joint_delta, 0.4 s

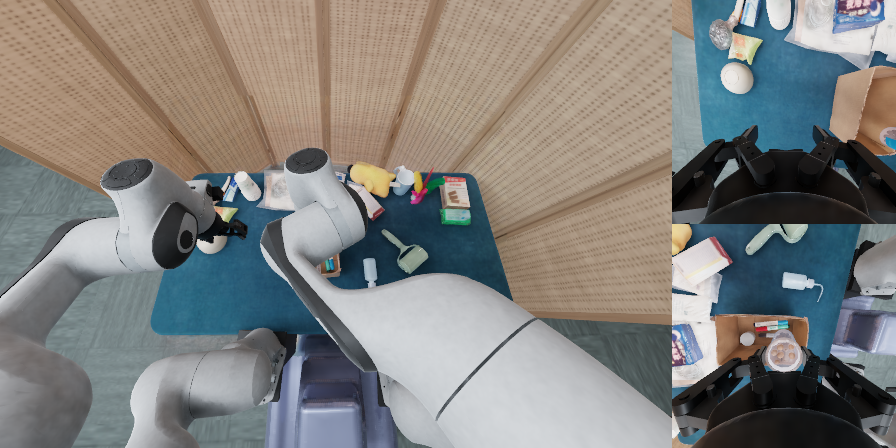R joints 16 -13 22 -135 8 117 69, 334 41 269, -11 -3 -99, -98 -17 11, 53. L joints 7 -38 5 -158 4 121 -47, 330 321 273, 1 2 -100, 18 -98 -2, 85. Camera 154 -3 865, 37 1 -93, 4 -100 1

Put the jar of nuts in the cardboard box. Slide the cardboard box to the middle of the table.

R502567515458498602527460 L523504545532519465571499
